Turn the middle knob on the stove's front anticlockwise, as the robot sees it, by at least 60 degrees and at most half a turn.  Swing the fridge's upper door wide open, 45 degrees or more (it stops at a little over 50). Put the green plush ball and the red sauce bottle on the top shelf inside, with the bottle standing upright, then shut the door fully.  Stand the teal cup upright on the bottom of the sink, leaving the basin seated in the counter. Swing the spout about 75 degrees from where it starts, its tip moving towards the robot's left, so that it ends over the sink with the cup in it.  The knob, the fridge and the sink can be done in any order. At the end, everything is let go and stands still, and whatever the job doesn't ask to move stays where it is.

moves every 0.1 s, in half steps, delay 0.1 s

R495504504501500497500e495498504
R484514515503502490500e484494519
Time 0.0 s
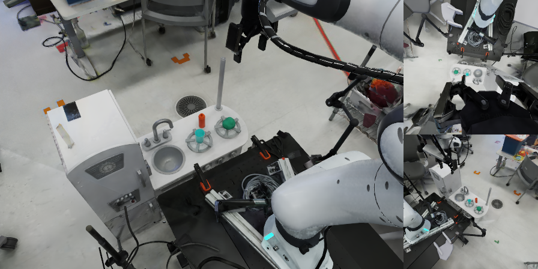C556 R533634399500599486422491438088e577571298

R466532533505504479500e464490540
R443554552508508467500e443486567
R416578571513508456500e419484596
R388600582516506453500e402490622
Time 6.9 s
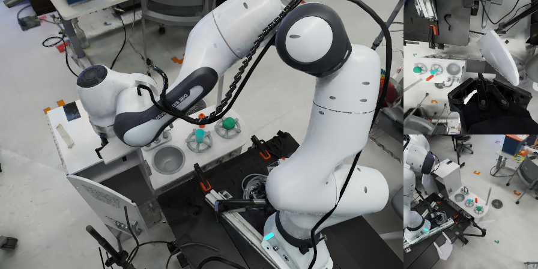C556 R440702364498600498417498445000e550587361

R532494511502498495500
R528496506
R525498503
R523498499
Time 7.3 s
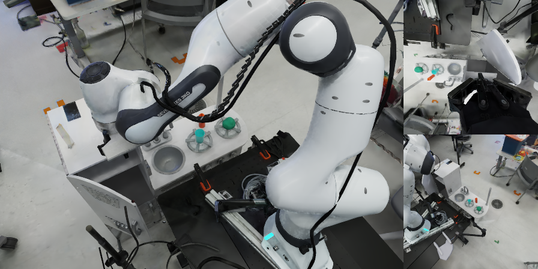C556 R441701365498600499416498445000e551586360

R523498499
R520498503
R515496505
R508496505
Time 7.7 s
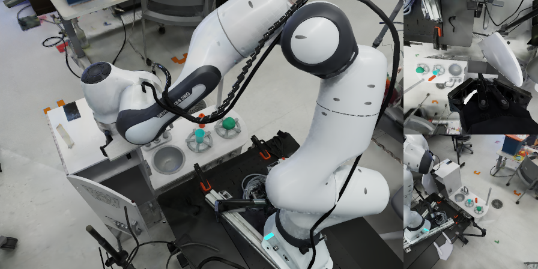C556 R444701365501600499417500444000e551584358

R501498504
hold
R496502500
R493502498
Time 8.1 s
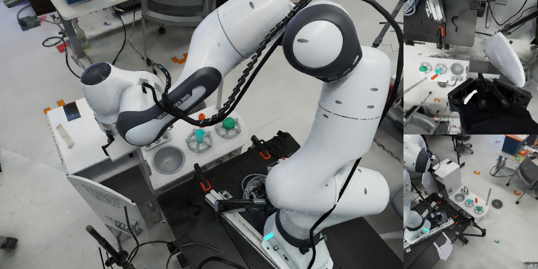C556 R445701365501600501417502444000e551583356

R493502498
R493502498
R493502498
R493502498
R495502498
R495504498
R495504498
R497504499
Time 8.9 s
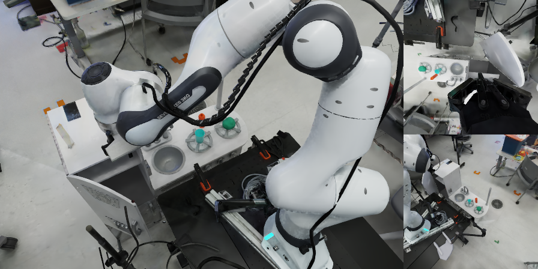C556 R444701365501600500417501444000e551583356

hold
hold
hold
hold
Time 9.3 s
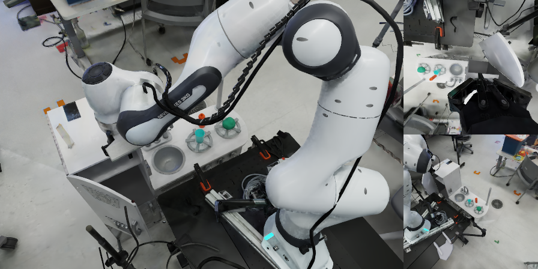C556 R444702365500600499417500444000e551584357

hold
hold
R508500514503502501535
R517504528503504501535
R537510550502506499533
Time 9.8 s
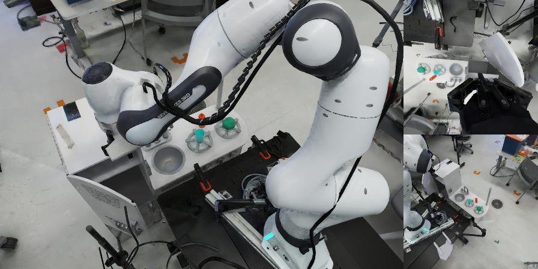C556 R444701366500600499416499445012e552584358

R553516565502508499523
R558520565502508499513
R563524568502508499500
R565524567504508499500
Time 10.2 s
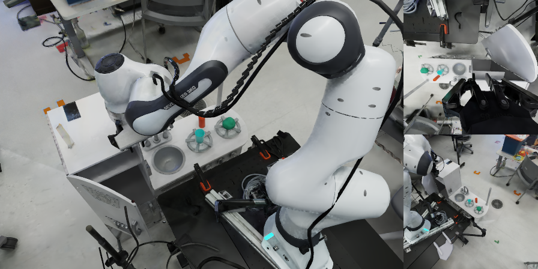C556 R451703376500600498414499449035e556584359

R567524568504508500500
R551518549504506500500
R552520551504506499500
R555522554504506499500
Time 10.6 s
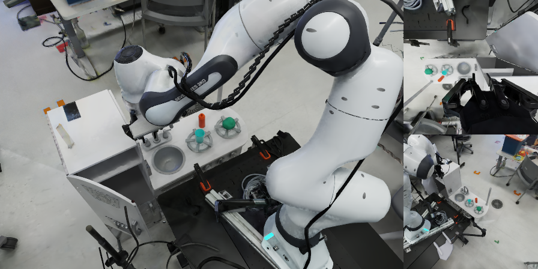C556 R458706385499600498412498453034e560584360

R561526562506506498500
R549520548504504499500
R549526549504504499500
R550530551504506499500
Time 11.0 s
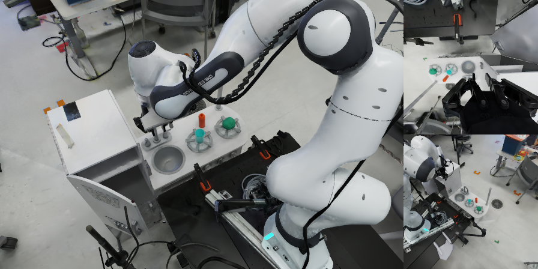C556 R466709395500600499410499456034e563584361

R555536558502508499500
R543530543
R541536544500506500537
R540542547501506502537
